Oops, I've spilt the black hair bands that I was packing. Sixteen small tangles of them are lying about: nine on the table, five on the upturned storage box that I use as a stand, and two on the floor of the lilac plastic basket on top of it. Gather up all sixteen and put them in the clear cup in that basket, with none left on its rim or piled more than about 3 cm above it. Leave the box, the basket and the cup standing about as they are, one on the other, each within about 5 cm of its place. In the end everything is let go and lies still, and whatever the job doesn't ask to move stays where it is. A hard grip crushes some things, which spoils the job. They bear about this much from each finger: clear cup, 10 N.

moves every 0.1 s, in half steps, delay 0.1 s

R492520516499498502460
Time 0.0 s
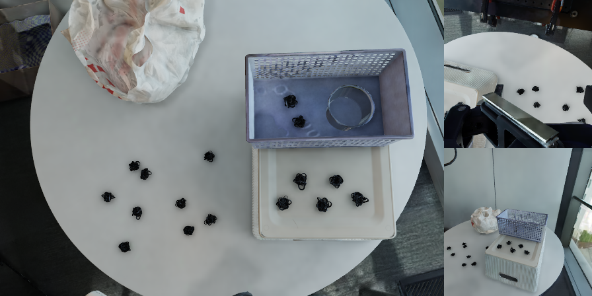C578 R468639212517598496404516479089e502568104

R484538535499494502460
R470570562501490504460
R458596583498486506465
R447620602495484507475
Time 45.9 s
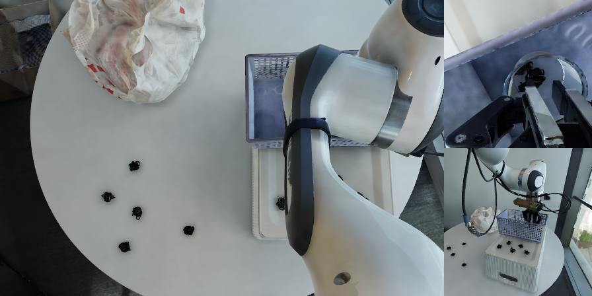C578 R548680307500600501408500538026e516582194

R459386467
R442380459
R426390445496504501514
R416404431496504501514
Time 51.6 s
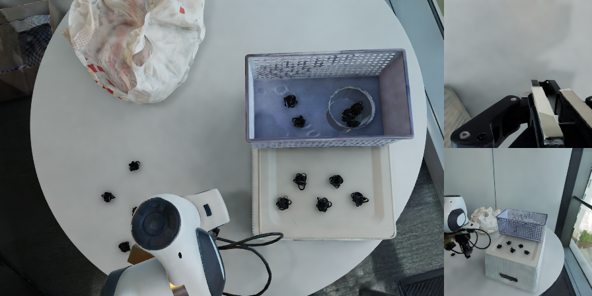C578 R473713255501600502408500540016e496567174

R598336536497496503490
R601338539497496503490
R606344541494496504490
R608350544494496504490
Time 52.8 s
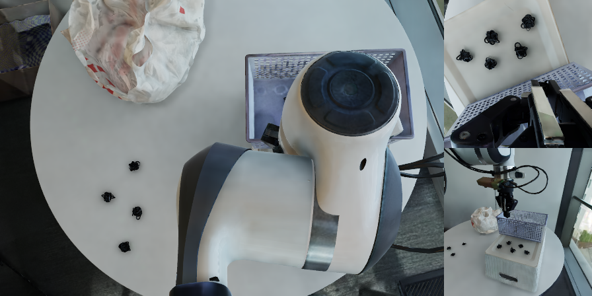C578 R526654281503600503409502541016e505563164

R593524621493494508490
R588548620493494508490
R577576607495494509490
R568592596495496509490
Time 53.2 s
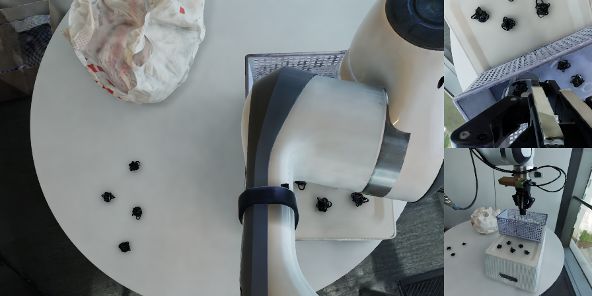C578 R541658296504600501409503541016e510570179

R552604575497496509490
R538608562499496510490
R520592547501494509490
R505574534501496509490
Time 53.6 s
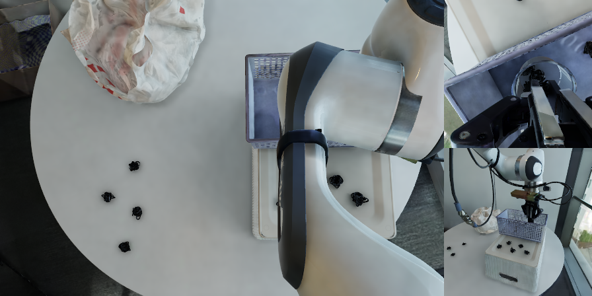C578 R549675303503600498409504541016e515578191

R496548524504496508490
R492530516504496508490
R490514511504496508514
R487508506504496508510
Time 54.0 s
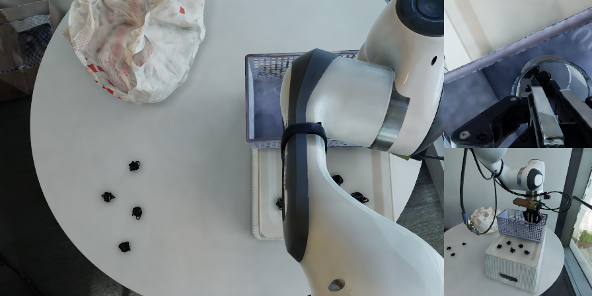C578 R549682305503600498409504540016e516582195

R488504504504496508510
R488504504504496508500
R486504504504496508500
R486504504504496508500
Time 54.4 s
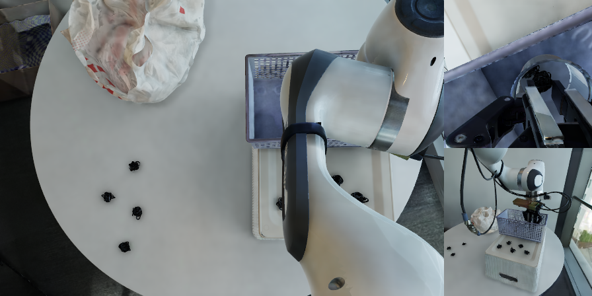C578 R549682305503600498409504540025e516582195

R486504504504496508500
R489504502502496507500
R494502500
hold
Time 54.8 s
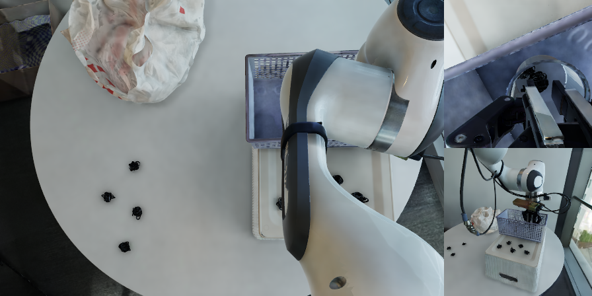C578 R548682306501600499408501539025e516582195

hold
hold
hold
hold
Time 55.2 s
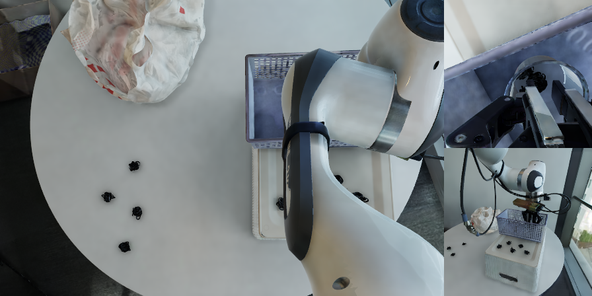C578 R548682305500600500408500538025e516582195

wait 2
R499480497
R498462493
R484440490
R471424486
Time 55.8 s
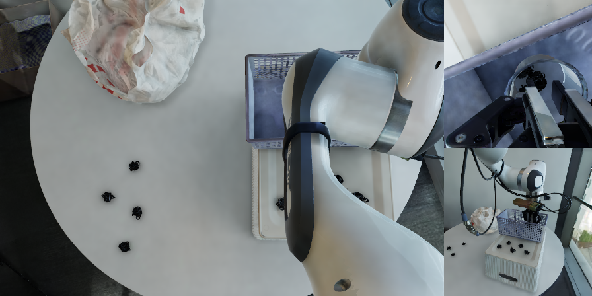C578 R548680306500600501408500538025e516581193

R445416481
R423414477
R401420474496504499514
R385426471496506499514
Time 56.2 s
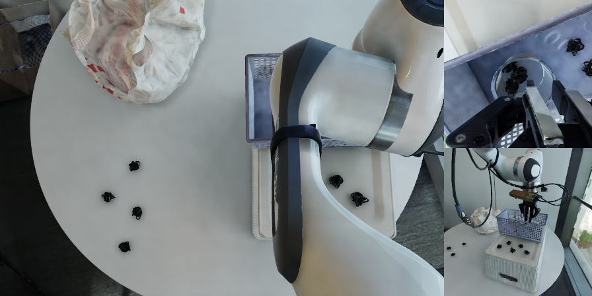C578 R539668306499600502407498537028e513577189

R371436463494506498512
R367442458495506496500
R361452454495506496500
R362458452495504496500
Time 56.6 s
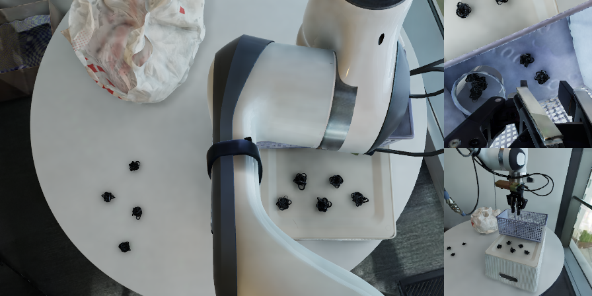C578 R518660304497600502407497537040e507573184

R365472451494504494500
R367482451494506494500
R370504455496506492500
R373518456496506492500
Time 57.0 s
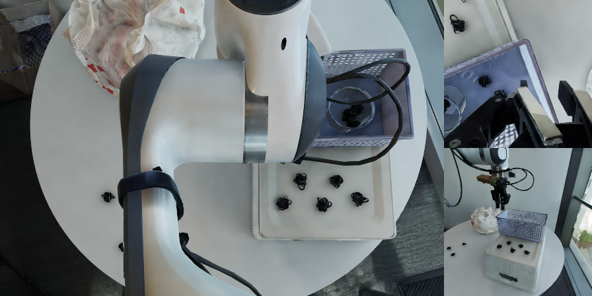C578 R494657299496600501407496537040e502570180

R382542461496506492500
R389560467499506491500
R395582472501504492500
R399596475501504492500
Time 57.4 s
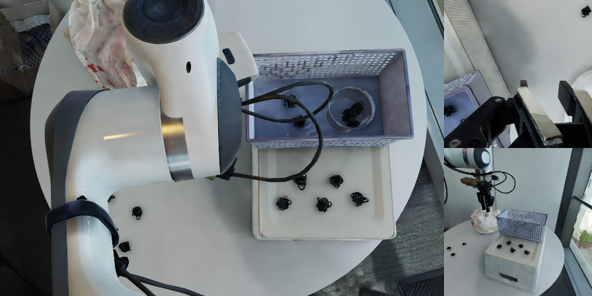C578 R474664294496600499407497537040e498570180

R404612479501504492500
R404622483501504492500
R407630489501504492500
R408634491501504492500
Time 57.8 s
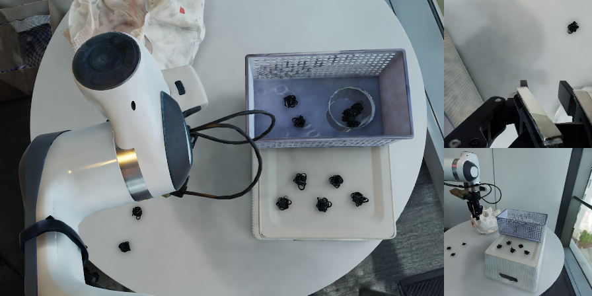C578 R458680290497600499407497537040e493572183

R412636492503504492500
R413636493503504492500
R417634494502504494500
R421632496502504494500
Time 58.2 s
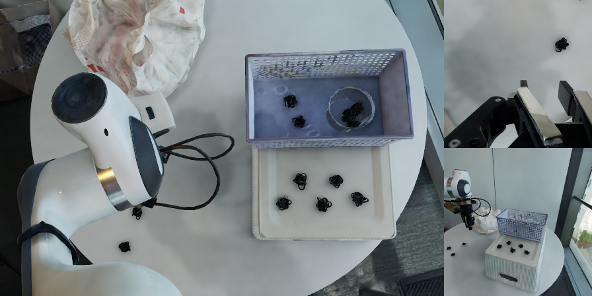C578 R444700287497600499407498538040e488578191

R427626502502504494500
R432622506503502492500
R442612514503502492500
R450604521503502492500
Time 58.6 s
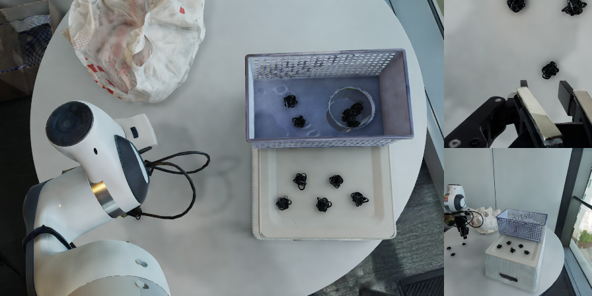C578 R433718283497600498407498538040e483586198

R470588526505502493500
R484574526505502493500
R498554523505502493500
R504536518505502493500
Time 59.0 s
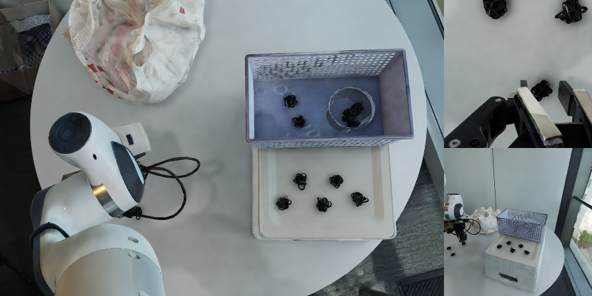C578 R429729284497600498407498538040e479593203

R505522517505502493500
R503512516505502491500
R501508515505502491500
R501506515505502491500
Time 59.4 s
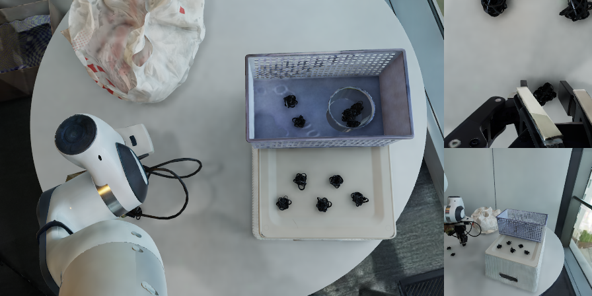C578 R429731284497600498408498538040e479595204

R502506513503502492500
R502506513503502492500
R500508511503502492500
R500508506
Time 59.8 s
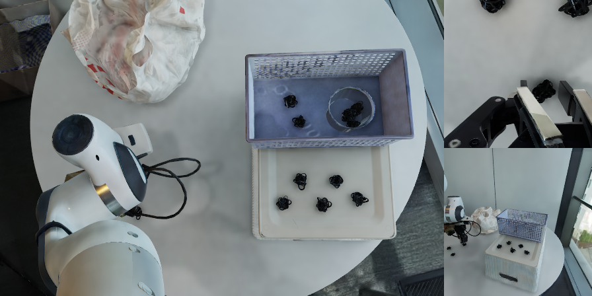C578 R429731285499600500408499539040e478595204

R501506503
hold
R504498499
R505496498
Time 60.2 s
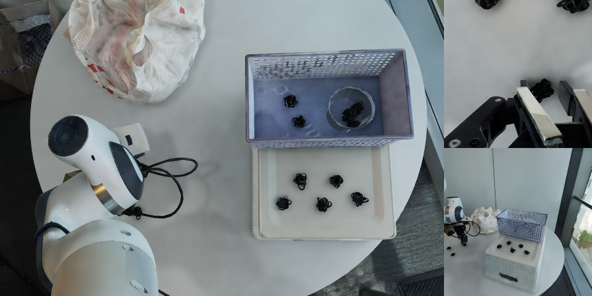C578 R429733286500600500408500539040e477596204

R503496497
R501496496
R501498496
hold
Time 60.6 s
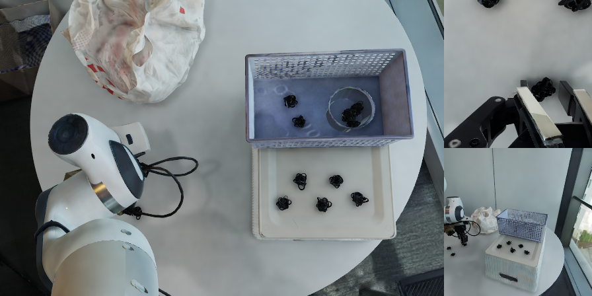C578 R429732286501600500408501539040e477596204

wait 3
R499498497499498502460
R499498496499498502460
R499498496499498502463
R499498496499498502473
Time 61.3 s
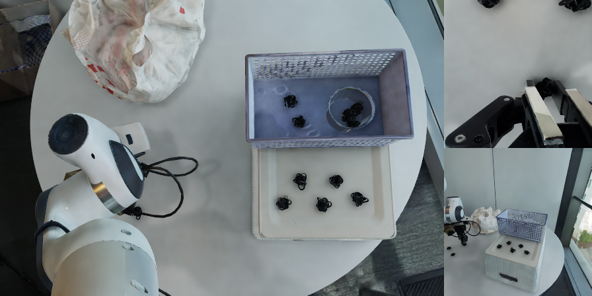C578 R429732286501600500408501539017e477596204

R499498496499498502483
R501498496499498502484
R501498496499500502484
hold
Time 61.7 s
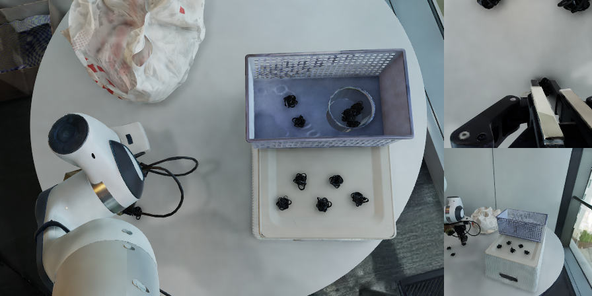C578 R429732286500600500408500539017e477596204

hold
hold
hold
hold
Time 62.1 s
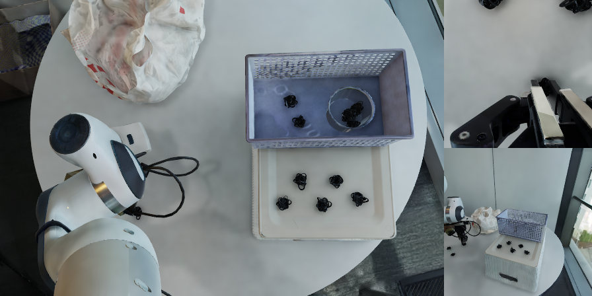C578 R429732285500600499408500539017e477596204

hold
hold
hold
hold
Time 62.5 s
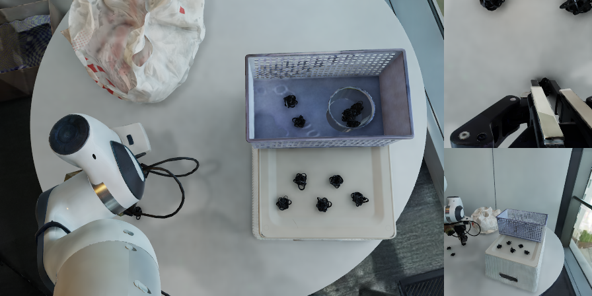C578 R429732285500600499408500539017e477596204

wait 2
R499486502
R499470502
R517436506
R534406506
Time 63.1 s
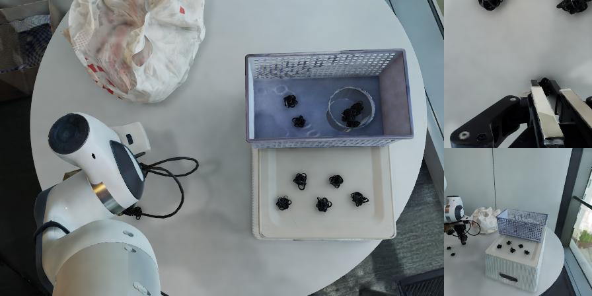C578 R429729286499600500408499539017e479593202

R562374505
R582354503
R599340503
R606336501
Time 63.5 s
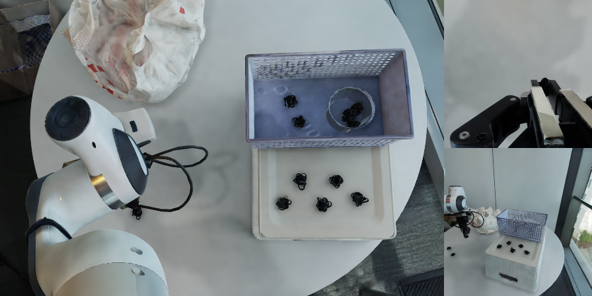C578 R438710290499600501408498540017e484585196

R613338499
R614344500
R618352501
R621356504
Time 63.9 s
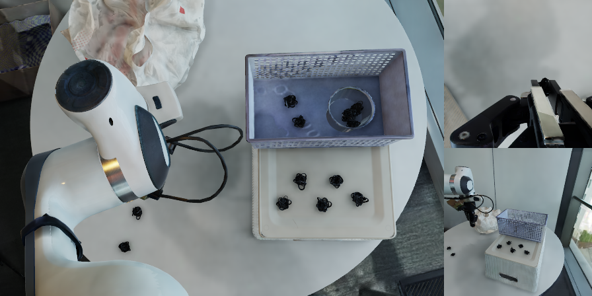C578 R456686292499600501408499540017e492574186

R630366509
R636370516
R646384524
R653396528
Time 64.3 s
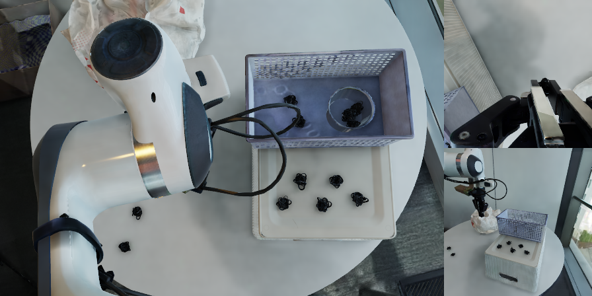C578 R477665293499600501408499539017e497569179

R665424532
R672446537
R677478539
R680502542
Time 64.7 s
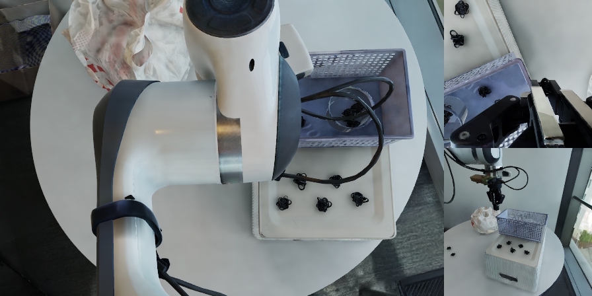C578 R503655296500600502408499539017e503568177

R678534547
R674556552
R664578557
R657590565
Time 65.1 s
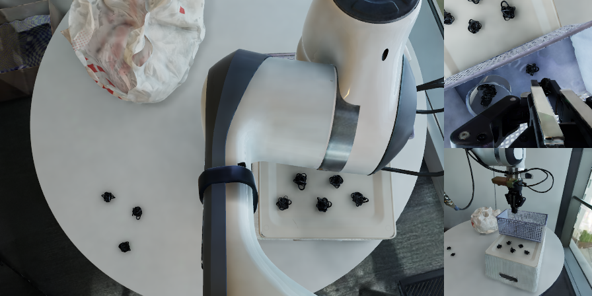C578 R530660299499600500408499539017e509572182

R629598568
R607600569
R567590557
R536578549
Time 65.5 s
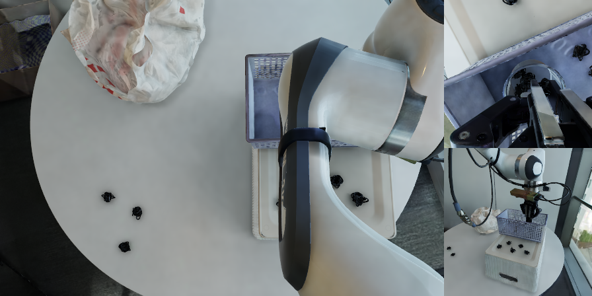C578 R547674303499600499408499539017e515578191

R515556537
R507538530
R505522523503498497514
R502514520503498497510
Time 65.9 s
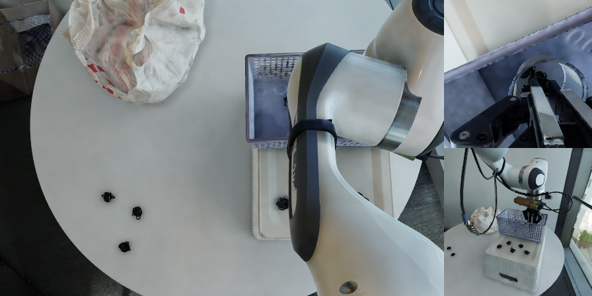C578 R549680305499600499408499539017e516582194

R500512517501500496510
R499512515
R499512515
R502510513
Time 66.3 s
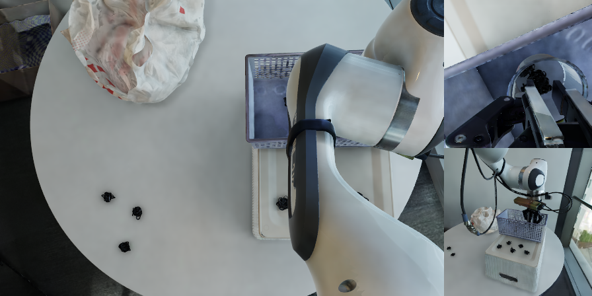C578 R548681306499600499408499539026e516582195

R504510514
R504510512
R505508510
R507504509
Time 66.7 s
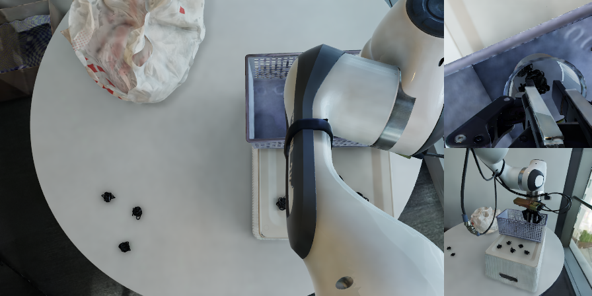C578 R548682306499600500408499538026e516582195

R507500509
R506496506
R505496504
R503498499
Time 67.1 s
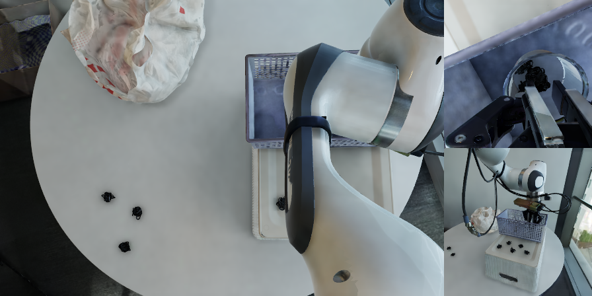C578 R548682308500600500408500539026e516583196

R503500497
R501500496
R499500496
R499500496
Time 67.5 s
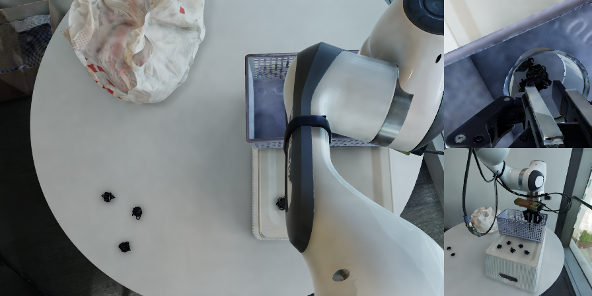C578 R549682308500600500408500539026e516583196

R499500496
R499500496
R499498496
hold
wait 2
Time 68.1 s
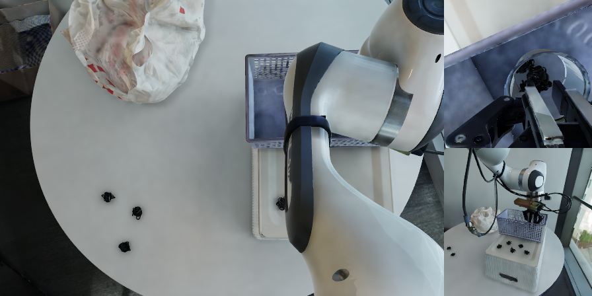C578 R549682307500600500408500539026e516583196

hold
R499480496
R498464493
R477436486
R455416476
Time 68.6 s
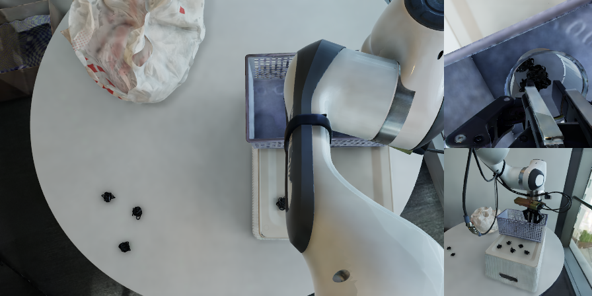C578 R548679307500600499408501539026e515582195

R421400466
R394394459
R369404446502498501513
R355416435500498500513
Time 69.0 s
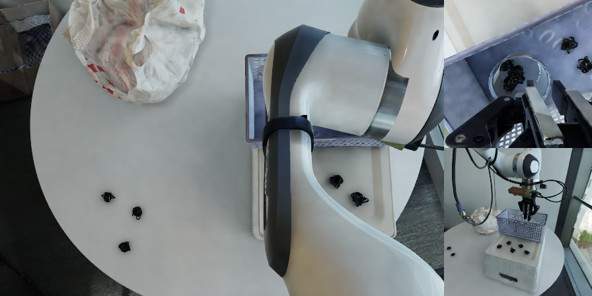C578 R536664306500600500408500539029e511577189

R347436417500500500511
R343452405
R340476393
R343494386
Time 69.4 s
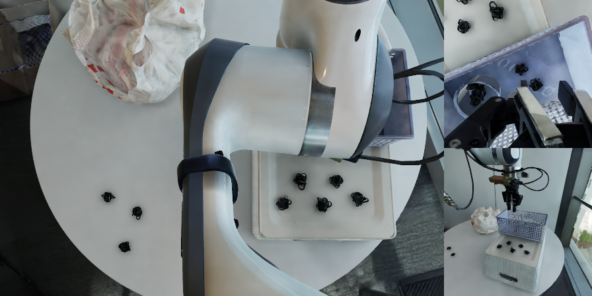C578 R512655298500600499408500539040e505570179

R347520387
R353540394
R360568404
R366590411
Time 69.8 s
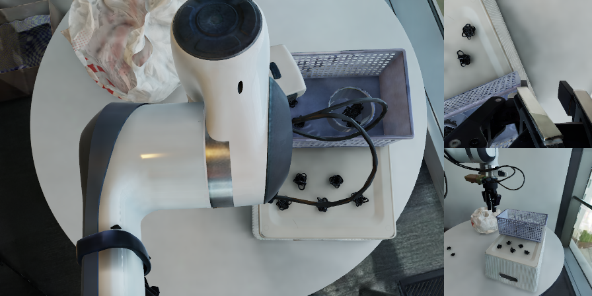C578 R488658284500600497408501539040e500565170

R371612419
R376624425
R381636429
R385642435
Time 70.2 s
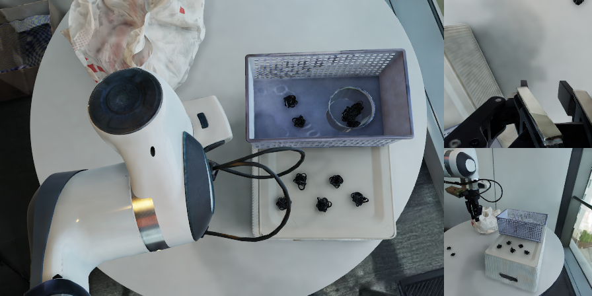C578 R468675274500600498408501539040e496565169

R391650443
R393656448
R400658452
R403658456
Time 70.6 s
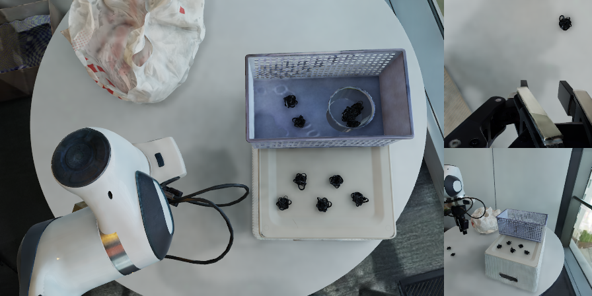C578 R451696266501600498408502539040e491568175

R410650460
R413644463
R422630469
R432616476
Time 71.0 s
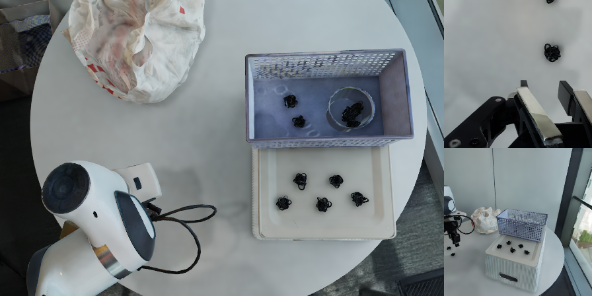C578 R438717260502600498408502539040e485575185

R455592491
R474574502
R490550505
R497534501
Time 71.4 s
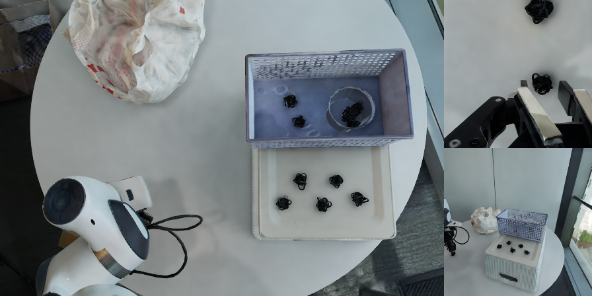C578 R433730258502600498408502539040e481581192

R498518499
R494508498
R492504497
R492502497
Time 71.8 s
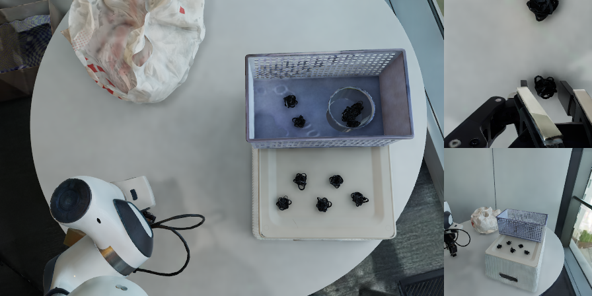C578 R433732258501600498408502539040e480583193

R494502498
R494502498
R497504497
R500504494
R503502492
